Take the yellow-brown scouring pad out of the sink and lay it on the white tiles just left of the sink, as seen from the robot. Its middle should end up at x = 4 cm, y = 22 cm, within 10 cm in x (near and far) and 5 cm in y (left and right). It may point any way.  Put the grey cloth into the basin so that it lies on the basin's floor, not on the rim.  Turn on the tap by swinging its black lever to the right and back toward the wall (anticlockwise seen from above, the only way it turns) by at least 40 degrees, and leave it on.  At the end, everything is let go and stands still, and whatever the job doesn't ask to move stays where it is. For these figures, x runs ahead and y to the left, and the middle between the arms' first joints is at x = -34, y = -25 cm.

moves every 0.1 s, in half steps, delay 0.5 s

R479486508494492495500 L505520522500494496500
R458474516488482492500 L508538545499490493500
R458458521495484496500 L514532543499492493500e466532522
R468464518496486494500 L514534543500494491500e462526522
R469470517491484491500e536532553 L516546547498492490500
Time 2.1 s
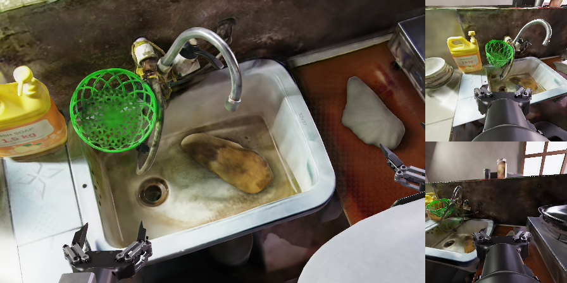C566 R585703345458529586590499544090e656646208 L459705306499562579600497503090e503653165

R467462520493482490500 L514550552498490490500
R471464520493482490500 L518548554500492489500e473544541
R480468520491482490500 L517550551499494487500e466536537
R485468519494484489500 L518554548497496488500
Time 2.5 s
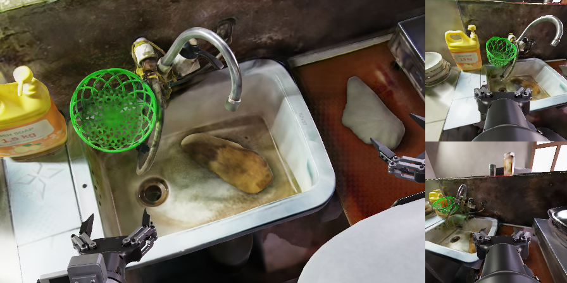C566 R578700347451539578585499553090e661651215 L460712314496562578599492511090e499660170

R500474520494484489500e553504587 L519554546499494488500
R514482517492484488500e565480590 L523556543498494486500e478532540
R526488520494486484500 L522558540496494485500e465524539
R541498521491488485500 L524556539494496489500
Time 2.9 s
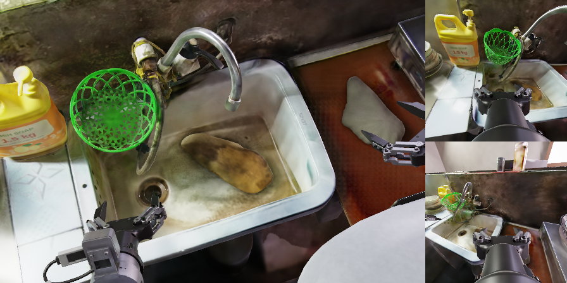C566 R573695350445549568577498564090e669657228 L463722324496564577597484517090e495669178

R557510523489490484500e571402576 L531556538493496490500
R565518522488492484500e558400565 L534554537492494488500e489530543
R552524525487494481500 L538550539491488491500e494532548
R539530530484496482500 L539546539489486495500
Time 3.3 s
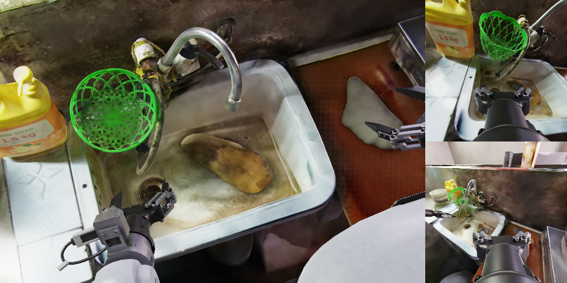C566 R574691353442558557569497572090e680654245 L467733333499566576594476522090e492677187

R535530531486496483500 L551542542488486492500
R527546532485498480500 L546538544489482495500
R518560532483502479500 L546534549488478497500e538538572
R513552525486502483500 L541526540490482498500e517526560
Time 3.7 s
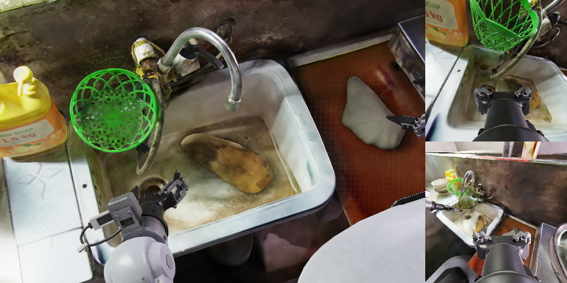C566 R585694357446569548564497577090e691638262 L472744340498570571591472530090e492684196

R507554523489504486500 L537520540493484501500
R502564521488508484500 L535524540491480500500
R505568518487508481500 L540522542490482498500e533520569
R502570514486506483500 L533520543491480500500e517516571
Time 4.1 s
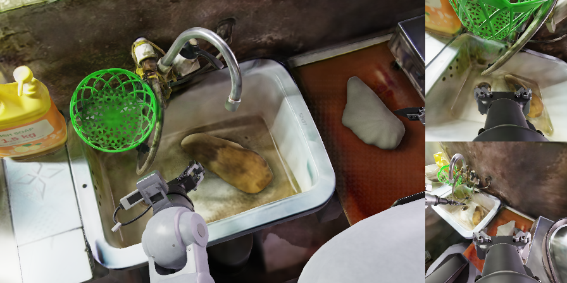C566 R589702363455581538563498578090e694621284 L480753348491577563584472546090e501692209

R502572514487508485500 L529520543490480502500
R501564513489508486500 L538522539492484499500
R501542507493504490500 L522512525496490500500e497504542
R500532509497502492500 L514512517496490500500e477504536
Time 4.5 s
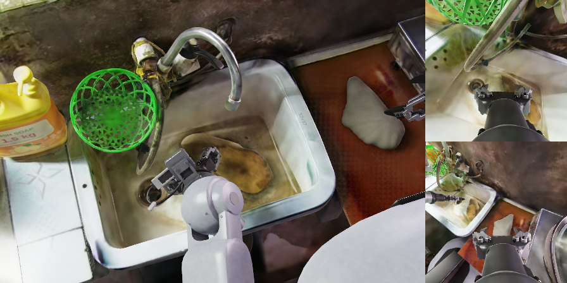C566 R589714368466588532566498575090e688607309 L487758355482581556577476559090e509697222

R499534506496504494500e456488546 L509510519495490502500
R498532505496504494500e456488544 L514508522496492500500
R503528503496504494500 L514508517497494501500e484500532
R500522504495504496500 L510506513497494501500e471500526
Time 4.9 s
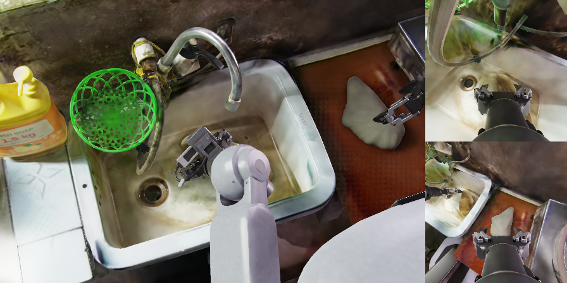C566 R589725370475593526569498572090e676599328 L493761362476584549569480569090e514699235

R500516504 L505504509
R500514504499502497500 L504504511497496501500
R499514502e478494519 L504506506e471498522
R498512504499500497500e477494518 L507502510500496500500e460498522
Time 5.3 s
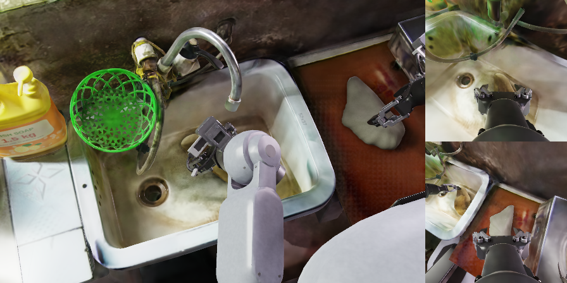C566 R589732370480595524572497570090e669598336 L495763366472585545564482574090e512699241

R501512503497502497500 L499502508498498504500
R501510503 L504502506
R500506500 L503502503e477498512
Le477498507
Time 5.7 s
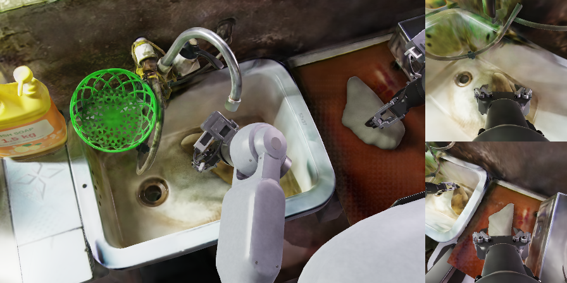C566 R589735371482596523573497568090e665598339 L496764367471586542562483577090e509699246

L496498500
hold
hold
hold
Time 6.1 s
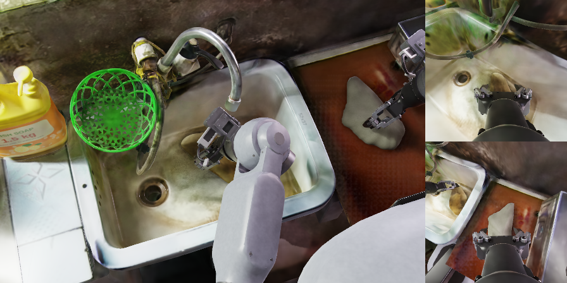C566 R589736371483596522574497568090e663598341 L497765368470586541561484578090e505699249

hold
R501504498 L501506498
R503508497 L501510498
R505512498 L499512497e465496509
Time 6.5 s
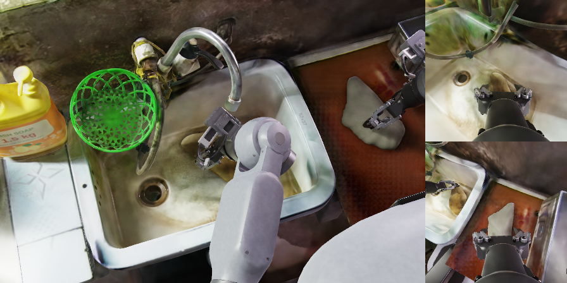C566 R589736371483596522573497568090e663598341 L496764368469586541561485577090e503699249

R505512498 L500512496e458494512
R506512496 L494508499
R504512495 L500510500
R504512495502500501500 L500512500498498499500e475494513
R504512495 L498512499e469494517
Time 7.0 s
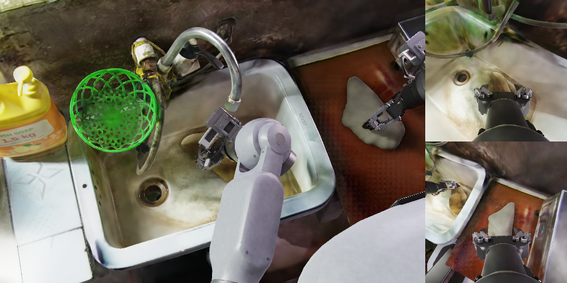C566 R589738371483596522574497568090e662599341 L497766368470586541561484578090e501699250

R507514494 L495508502
R506514496 L499512497
R506512496 L501512498
R503510497 L498510499e475494511
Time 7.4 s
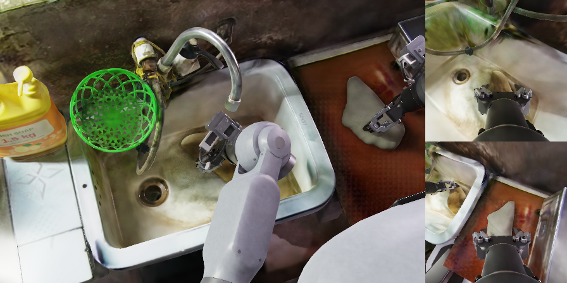C566 R589740371483596523573497568090e662600342 L497769367470587540560485578090e496698251

R503510497 L499510497e470492513
R503512499 L495508502
R503510499499500502500 L500510500
R503508499 L500508500
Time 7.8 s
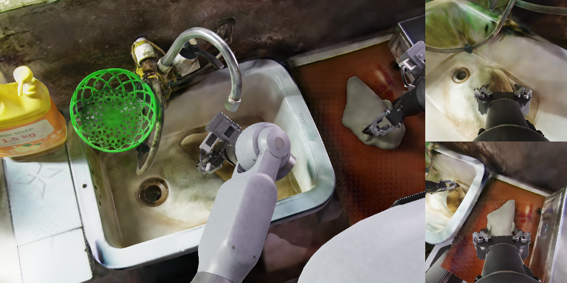C566 R590742370483596523574497568090e662601342 L497770367469586540561485578090e493697253

R504508500 L500506500e482494512
R505508498 L499506502e478492514
R504508500 L495506502
R503510499 L497508501
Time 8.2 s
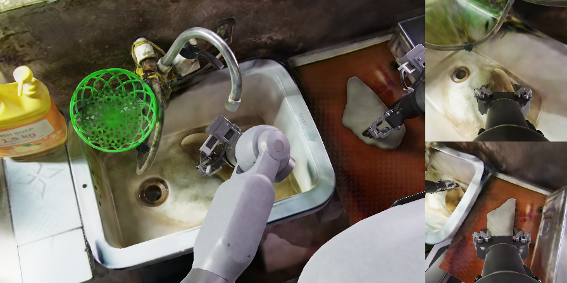C566 R590744370482596523573497568090e661602343 L497772367469586540561485578090e489696254

R503510499 L498508499
R503508499 L499506502
R500500500 L500500500
R500500500 L500500500
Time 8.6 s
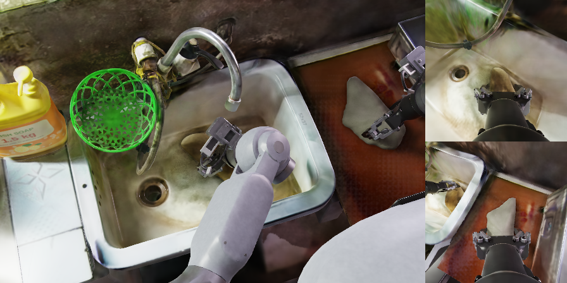C566 R590745370482596523574498568090e661603343 L497773367469586540561485578090e488696255

hold
hold
R503496499 L500498500
R503492499 L500496500
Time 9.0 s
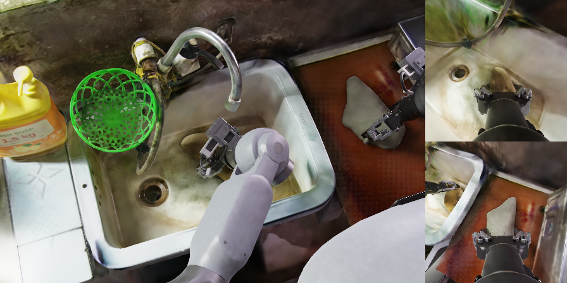C566 R590746370482596523574497568090e661603343 L497775367469586540561486578090e487695255

R500496500500500500491 L500498500500500500460
R500502500500500500491 L500498500500500500460
R500502500500500500477 L498500499500500500460e480492511
R501500498500500500481 L498500499500500500460e477492512
R503498499500502500460 L497498501499502502460
R507496499500502500460 L500500500500500500460
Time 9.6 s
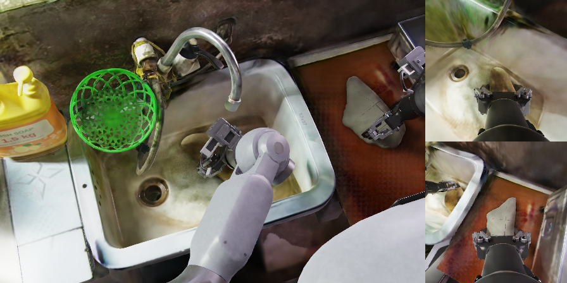C566 R590745370482596523573497568088e661603343 L497774367469586540561485578080e487695255

R510498502501500498460
R511502500501500498460
R507502499499500497465
R507502499498500499465
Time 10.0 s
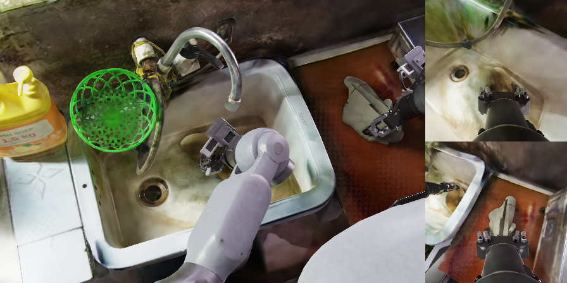C566 R589745370481595523573498568059e661603343 L497774367469586540561486578068e485695256

R507502499500500500465
R505502498
R505502498
R503502499
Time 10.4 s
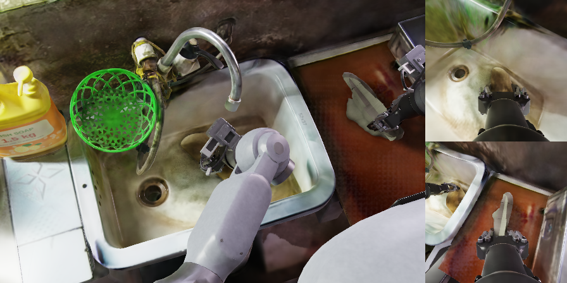C566 R589744370481595523573498568036e661602343 L497774367469586540561485578068e485695256

hold
hold
hold
hold
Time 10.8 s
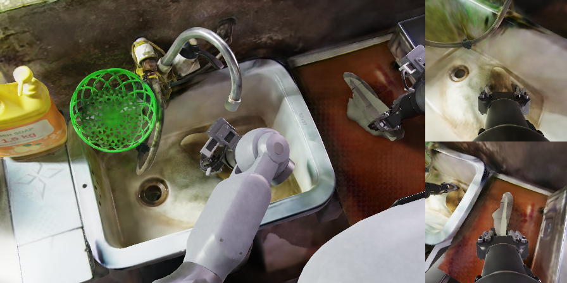C566 R590744370481595524573498568036e662602342 L497774367469586540561485578068e484694256

hold
R500480496 L494472489499502497490
R499458493499502497490 L488446477
R466434493501496503490 L476416470501504492490
R436420496503488508490 L477402463503506484490
R426436493503486508490 L468408468505506485490
R424458493503486508490 L477424472507506485490
R426468489504484506490 L480434471504504486490e473488448
R446476493502488505490 L485454480502502490490e488492464
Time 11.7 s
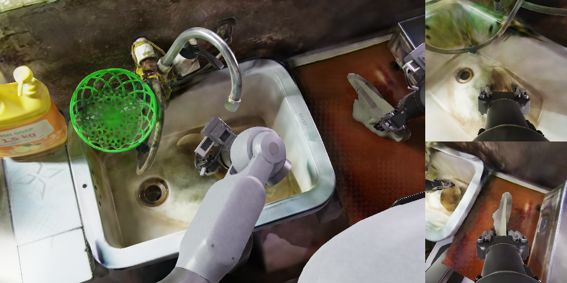C566 R590738368483596522573497568035e663599341 L495765362473588539562484577068e479693251

R442482492502488505490 L489454475504502491490
R430484491503486508490 L489450460502506490490
R420484488503484508490 L485442456502506490490
R445488491502488505490 L489458471502504495490
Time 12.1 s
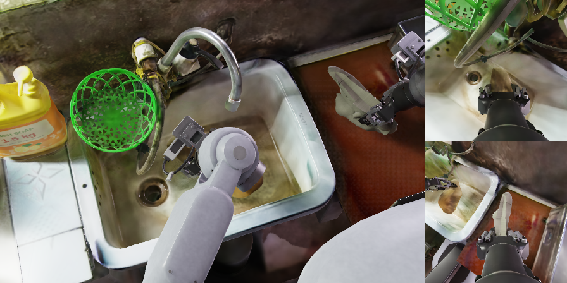C566 R577729366477595522566499575035e660596342 L490750355485589542563476574068e469689241

R442488492502488505490 L496470461501504498490
R432488490501486507490 L504472443501506498490
R421484487501484507490 L503468434500506500490e459456445
R444488493502490505490 L505478454e464464467
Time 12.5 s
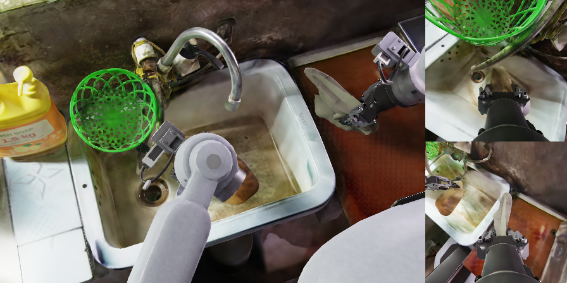C566 R565727364472594521559500581035e654595346 L488740348493590543562470572068e464686233

R441490489502490505490 L494486454500510504490
R431494487504488506490 L487492440500514509490
R420490484503486508490 L481492430499514513490
R446492489502492505490 L491494452499510506490
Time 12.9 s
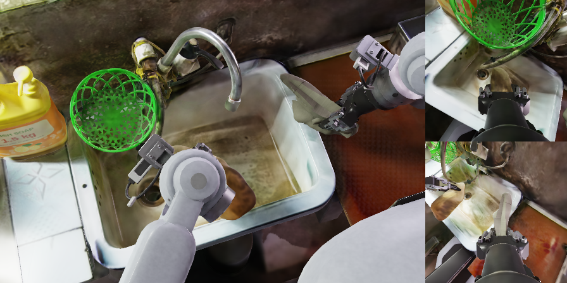C566 R554725361468593518551501586035e647595350 L487734338495590544564469570068e458679224

R449508492505492504490 L470494469501512507490
R441524491505488504490 L445494471502516510490
R432530485505484504490 L432496465500516511490
R450516493503490503490 L454498475499510506490
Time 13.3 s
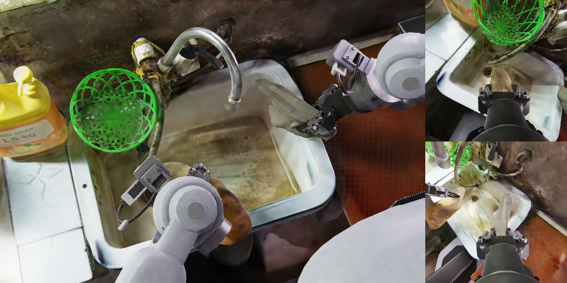C566 R542725358464592517544501590035e638596354 L484732327493589544571473565068e450668214

R459526495503492503490 L450496484500510504490
R455542498505490504490 L438496488502514505490
R452554490503488503490 L419496486502514510490
R467534496501492503490 L445500486499510506490
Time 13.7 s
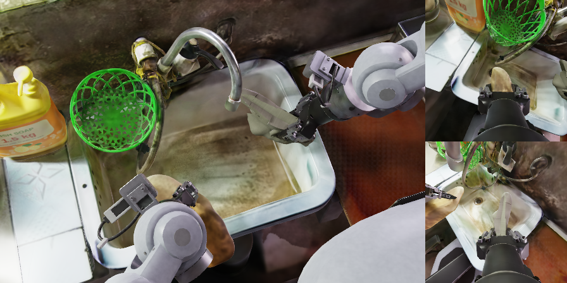C566 R532729357461590517537499593035e629600358 L476731321493589546579476557068e441653207

R470536500501492503490 L445500491498510505490
R464548502503490503490 L434498495500512504490
R463560494504490502490 L419498495501512507490
R472540499504494502490 L440498493500504504490
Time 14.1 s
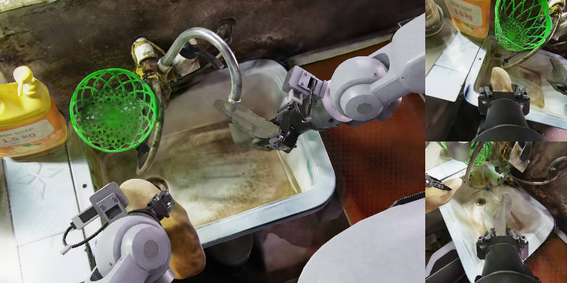C566 R525738355458590516530497595034e620607360 L465730319495587548585478549068e434634205

R474540499501494503490 L441496500501504503490
R471550500501492503490 L434494506503508503490
R473560497503492503490 L416496502502506505490e504486491
R478538499 L443498501e495476502
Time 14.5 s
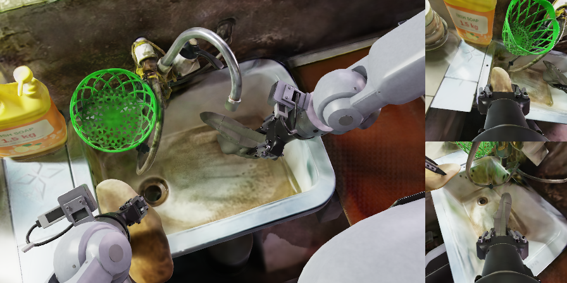C566 R520748355457589515524495597034e613614361 L453729318497587549590481540068e433624203

R485530500 L442500503498504504490
R482530501501496503490 L435498508501506503490
R482536496 L416498511500504504490
R486524498 L443500505e487478518
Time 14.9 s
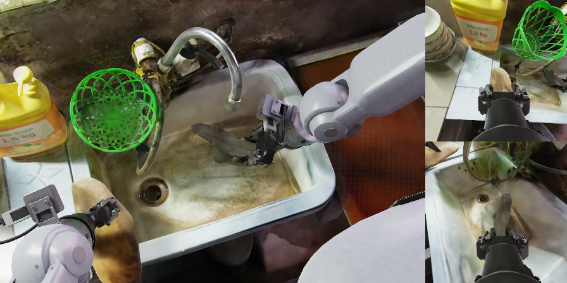C566 R515758355455588514519494598034e606622361 L441728319498586551592482535068e435624198

R487516501 L453506507500500504490e484474526
R487516501 L457512507
R490516498 L454514506
R489510495 L467510505
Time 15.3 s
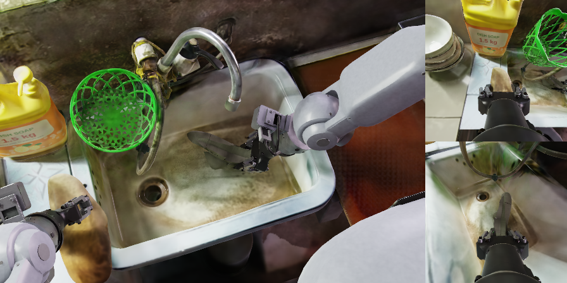C566 R514766355455588514518493598034e603628360 L429728320498586551594483531068e434621200

R488502497499498502540 L479514502497500501490
R488496497499498502540 L486516502
R489494500501498503540 L486516502
R490494498501498503531 L489516500
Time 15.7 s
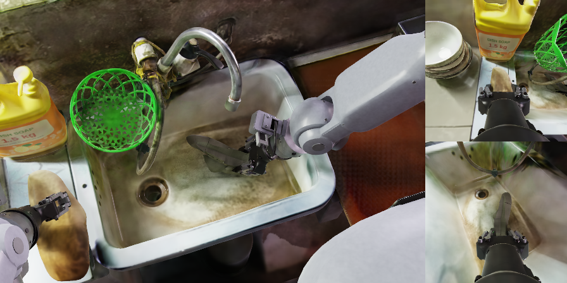C566 R514770355455588514518493598034e601631359 L420729322497586551594485531068e431618204

R490494498499500502518 L493512497
R490494498499500502509 L497512497
R492494499 L496512498
R494496499 L498514499
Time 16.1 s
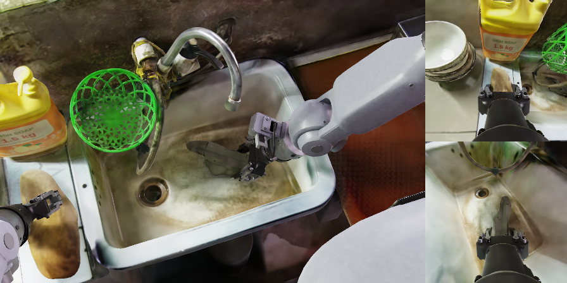C566 R514771355455588514517493598072e601632358 L417731324497586551594486531068e429616208

R496498500 L497514497
L500510496500502500524
Re491494500 L500504496500500500524
Re491494500 L497504497499500502519
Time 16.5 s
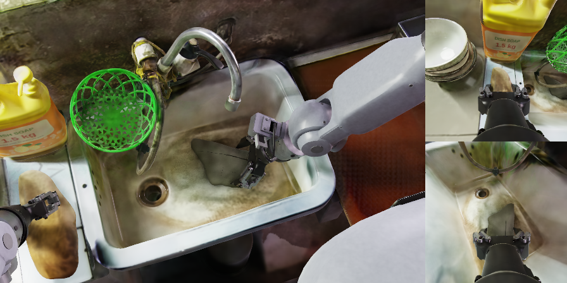C566 R513771355455588514517493598090e600632358 L416734324497586550594486531068e428615211

L499502497500500500506
hold
hold
hold
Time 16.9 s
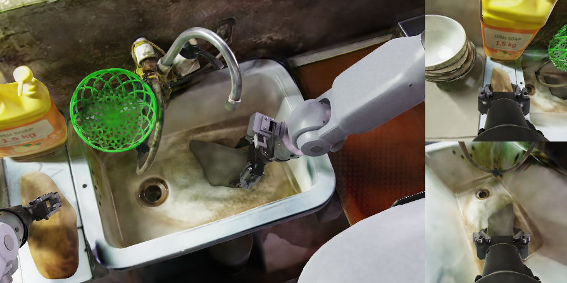C566 R512771355454588514517494598090e600632359 L415735324497586551594486530084e427614213

hold
hold
hold
hold
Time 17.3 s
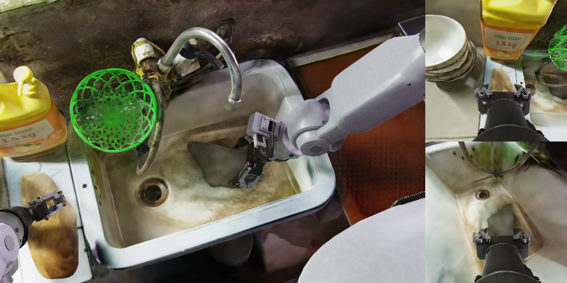C566 R512771355454588514517494598090e599631359 L415735324497586551594486530090e427614213

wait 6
R503462499503498503500 L498478495
R507424499505498504500 L498456490
R507396510508494512500 L502428495
R501388513510490522500 L505414494
R499392522512490527460 L502416495
